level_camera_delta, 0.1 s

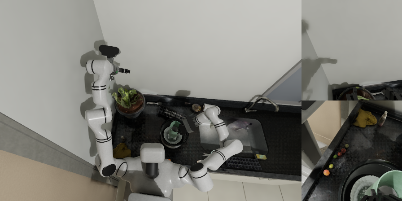R 217 1128 394, -49 87 -9, -35 -9 93, 4. L -155 759 649, 15 78 61, 97 -1 -23, 62. Camera 1358, 1 86 50, 100 -2 0

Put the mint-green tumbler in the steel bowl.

R500526498499500500496
